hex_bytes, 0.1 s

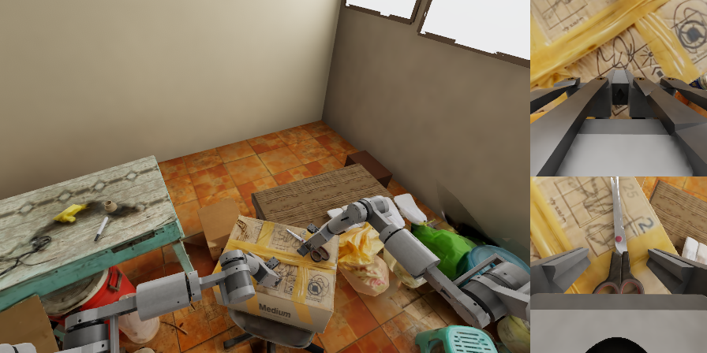R 159 867 540, -26 92 28, 72 -1 70, 74. L 35 859 410, 34 89 30, 66 0 -75, 0. Base. Camera 1149, 0 68 73, 100 0 0

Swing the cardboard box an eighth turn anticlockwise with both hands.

81180B8088238167CD00F80A80C8078038037F5FFF800800800
